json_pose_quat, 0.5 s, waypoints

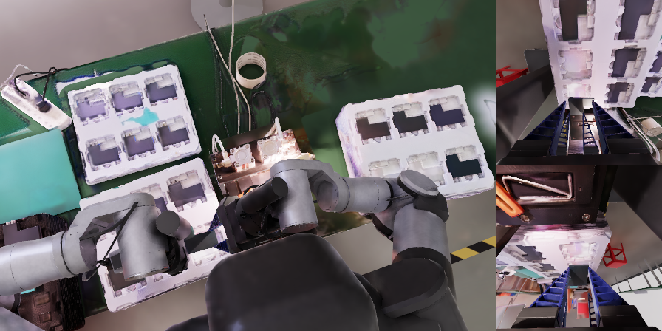R 225 47 153, 0 52 -85, -100 -1 0, 38. L 231 124 191, 0 0 -100, 100 4 0, 53. Camera 129 -1 1085, 24 -8 -97, -31 -95 0
{"right": {"position": [0.225, 0.047, 0.153], "rotation": [0.190, -0.683, 0.679, 0.191], "gripper": 0.038}, "left": {"position": [0.231, 0.124, 0.191], "rotation": [0.001, -0.693, -0.721, 0.002], "gripper": 0.053}}

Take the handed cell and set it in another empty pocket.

{"right": {"position": [0.231, 0.073, 0.152], "rotation": [0.185, -0.690, 0.673, 0.191], "gripper": 0.022}, "left": {"gripper": 0.054}}
